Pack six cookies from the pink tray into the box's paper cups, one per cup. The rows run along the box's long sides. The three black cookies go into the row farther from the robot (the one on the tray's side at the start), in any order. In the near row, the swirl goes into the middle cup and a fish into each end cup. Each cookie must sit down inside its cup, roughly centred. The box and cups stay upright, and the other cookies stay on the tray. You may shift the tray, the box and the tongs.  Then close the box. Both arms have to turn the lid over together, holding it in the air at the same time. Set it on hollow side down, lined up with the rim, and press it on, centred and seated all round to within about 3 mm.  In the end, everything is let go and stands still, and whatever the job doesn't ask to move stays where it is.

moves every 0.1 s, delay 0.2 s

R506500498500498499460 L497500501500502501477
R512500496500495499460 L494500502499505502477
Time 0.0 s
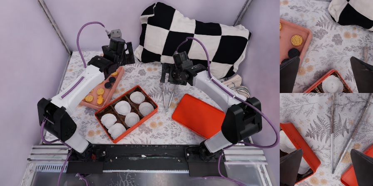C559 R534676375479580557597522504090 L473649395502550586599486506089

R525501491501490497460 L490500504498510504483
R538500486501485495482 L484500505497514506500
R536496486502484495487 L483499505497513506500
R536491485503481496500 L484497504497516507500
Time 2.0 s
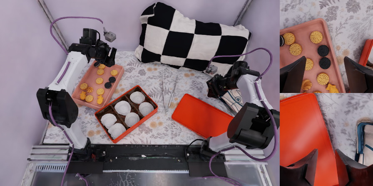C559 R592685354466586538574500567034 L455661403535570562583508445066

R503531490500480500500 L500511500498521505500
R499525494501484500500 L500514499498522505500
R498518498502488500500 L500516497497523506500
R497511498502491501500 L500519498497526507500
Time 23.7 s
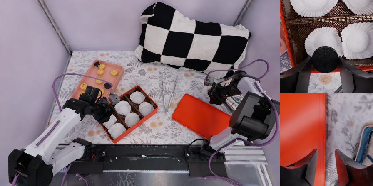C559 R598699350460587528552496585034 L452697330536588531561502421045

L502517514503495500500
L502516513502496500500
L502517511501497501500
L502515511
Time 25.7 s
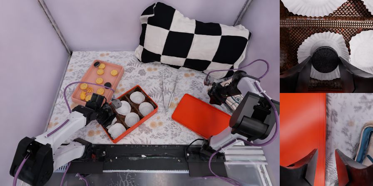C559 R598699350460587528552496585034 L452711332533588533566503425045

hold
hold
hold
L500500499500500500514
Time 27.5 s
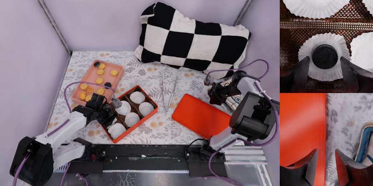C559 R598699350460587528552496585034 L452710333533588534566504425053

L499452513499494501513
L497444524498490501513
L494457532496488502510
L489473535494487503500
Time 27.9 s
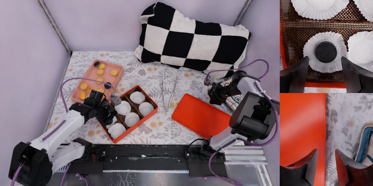C559 R598699350460587528552496585034 L453701335533587536567505426061

L487486536493487503500
L490491525495491502500
L492491530497491501500
L492491535498491501500
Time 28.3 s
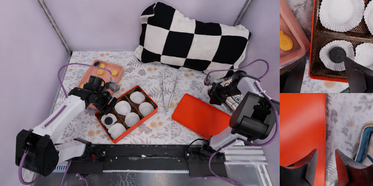C559 R598699350460587528552496585034 L451693346527589536575504434066

L491492546498489501500
L492493538499491501500
L492494538500491501500
L492494541500490501500
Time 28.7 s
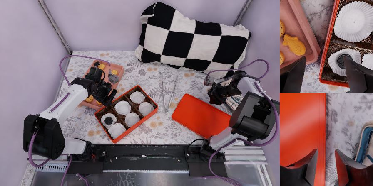C559 R598699350460587528552496585034 L450692356523591535580503440066

L490493551500489501500
L490495541500490501500
L490498539500490501500
L490498539499490501500
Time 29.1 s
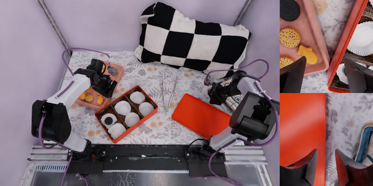C559 R598699350460587528552496585034 L448692369519591536585503448066

L490498545500490501500
L490500537499491501500
L490503528498492501500
L491502523499493501500
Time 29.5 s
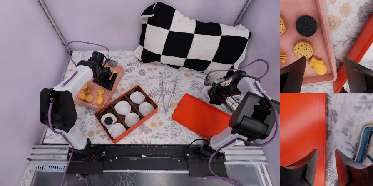C559 R598699350460587528552496585034 L447693381515592537589503455066

L491502523499493501500
L491503520499493501500
L491503518499494501500
L491502515499495501500
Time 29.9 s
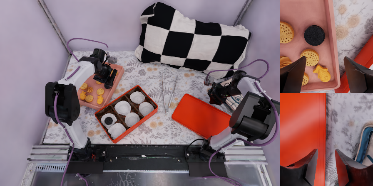C559 R598699350460587528552496585034 L446694386513592537591504459066

L492500512500496500500
L492501511500496500500
L492502511500496500500
L492503513500496501500
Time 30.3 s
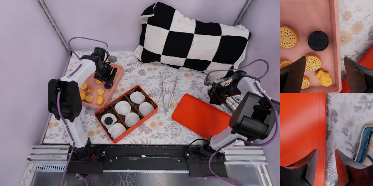C559 R598699350460587528552496585034 L445696388512592536592504461066

L493503513500496501500
L493501512500496501500
L493498510501497500500
L493497509
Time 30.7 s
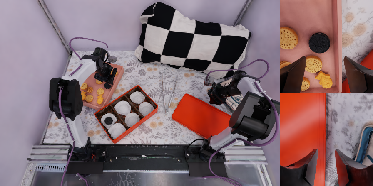C559 R598699350460587528552496585034 L445698389510593535593504463066

L494497508
L494497508
L495497507
L496499504
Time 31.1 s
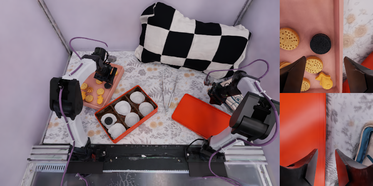C559 R598699350460587528552496585034 L444697391510593536593504464066

hold
hold
hold
hold
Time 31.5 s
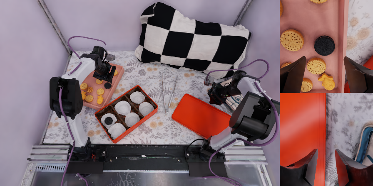C559 R598699350460587528552496585034 L443697392510592537594504465066

hold
L500505500500500500494
L500510500500500500494
L499517500500500500490
L498523500500500500494
L498526499
L498523499
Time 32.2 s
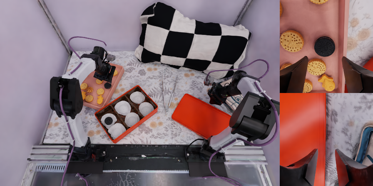C559 R598699350460587528552496585034 L443699392510592537594504465055

L499519501
L499515502
L499516501
L499517499
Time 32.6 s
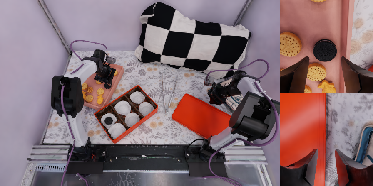C559 R598699350460587528552496585034 L443703392510593536594504466055

L499515498
L499514498
L499513499
L499512498
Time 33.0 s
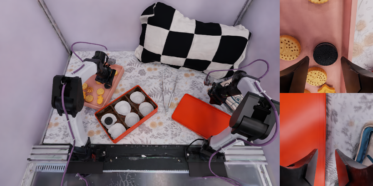C559 R598699350460587528552496585034 L443706392510593537594504466055

L499511498
L499509497
L499508498
L499508497
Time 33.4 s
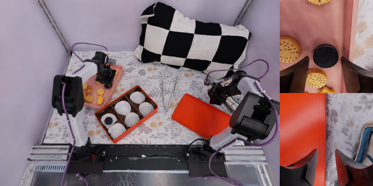C559 R598699350460587528552496585034 L443707393510592537594504466055

L499508497
L499507497
L500504499
hold
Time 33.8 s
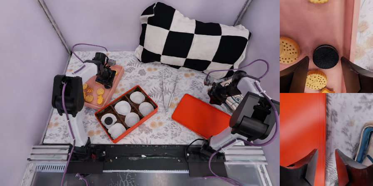C559 R598699350460587528552496585034 L443708392510593536594504466055

hold
hold
hold
hold
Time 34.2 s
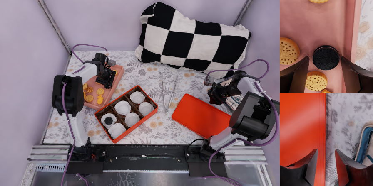C559 R598699350460587528552496585034 L443709392510592537594504466055

L501500499499500500494
L502499498499500500494
L501499498499500500488
L501498499500500500488
L501498499500501500488
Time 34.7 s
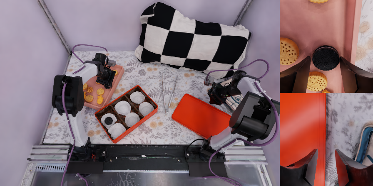C559 R598699350460587528552496585034 L443709392510592537594504466047

L501498499500500500488
L501498499500500500494
L501498499500500500494
L501498499500500500494
